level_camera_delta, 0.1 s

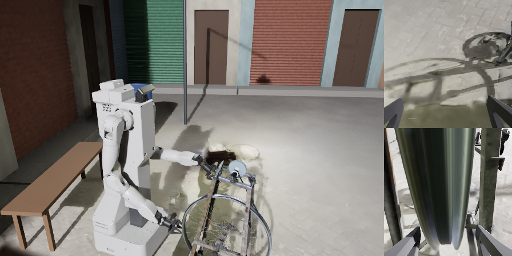R -69 1416 1717, 90 19 -40, -40 -1 -91, 58. L 212 1191 2090, 76 61 -21, -40 19 -90, 89. Base. Camera 1840, 0 34 94, 100 0 0

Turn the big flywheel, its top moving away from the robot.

R504526498499500498495 L500500500500500500499 B500500500
